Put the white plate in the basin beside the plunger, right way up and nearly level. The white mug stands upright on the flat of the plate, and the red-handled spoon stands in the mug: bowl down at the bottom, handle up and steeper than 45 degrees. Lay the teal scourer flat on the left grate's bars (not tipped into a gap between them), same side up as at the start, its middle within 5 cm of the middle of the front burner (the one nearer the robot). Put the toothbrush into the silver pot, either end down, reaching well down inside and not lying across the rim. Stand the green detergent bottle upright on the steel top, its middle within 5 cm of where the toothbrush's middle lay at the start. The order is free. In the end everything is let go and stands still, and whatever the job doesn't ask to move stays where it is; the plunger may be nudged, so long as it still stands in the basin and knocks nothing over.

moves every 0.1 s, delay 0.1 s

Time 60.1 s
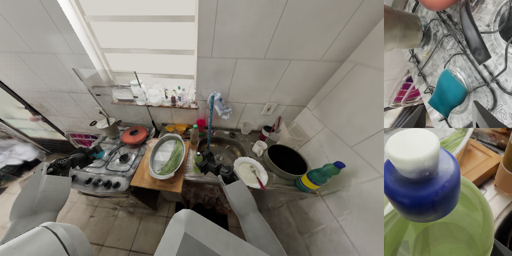C544 R511661339439546564574506567057e576648201 L352639340485564575548571449035e395626199 E525546

R499503499
R498501499
R498501499
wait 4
R500499500500500500533
R500499500500500500533
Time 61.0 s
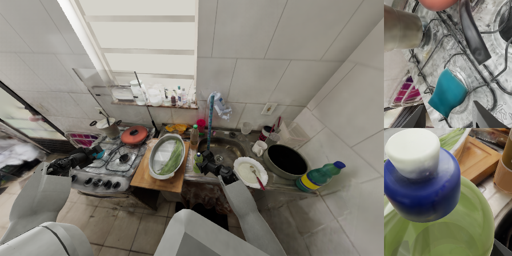C544 R511662339439546564574505567061e576648200 L352639340485564575548571449035e396626199 E525546

R506495494500500500525 L511498500498503500500
R513490487500500500506 L522497499496505500500e506505503
R530482472500501499500 L542494498493510500500e503503502
R543482459500501498500 L558491501492513499500
R555494453503504493495 L570491501489516499500
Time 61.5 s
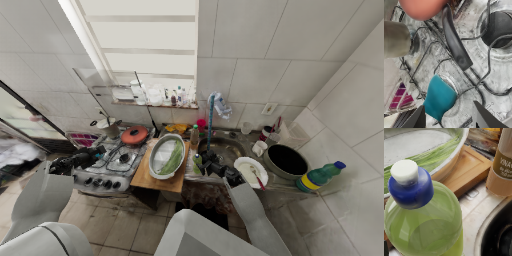C544 R520652332439543567575503566088e582646191 L366639338494571570542565437035e395626200 E525546

R562509455505508489495 L569489499488517501500
R564520458507510486489 L571487500488518501500e486496517
R563527458508510485492 L572489500488518501500e489500525
R562527460508511484489 L572487503490517500500
R562527460508511484493 L572487502490517500500
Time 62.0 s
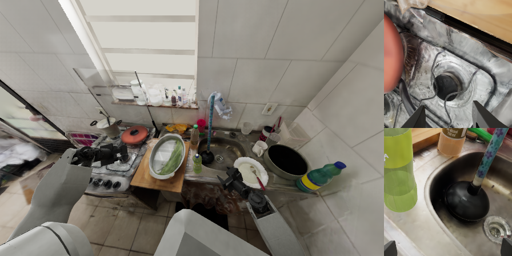C544 R548657316460543581582479552074e595640167 L398637336510585552522549415035e390624205 E525546

R561525461507510484489 L570487500490517501500
R562526461506510484493 L570489500491516500500
R563525462506511483489 L572491498493515500500
R562526462505511482493e506475461 L571492497494514500500e472479549
R562529461503511482489 L571494495495514500500e471474551
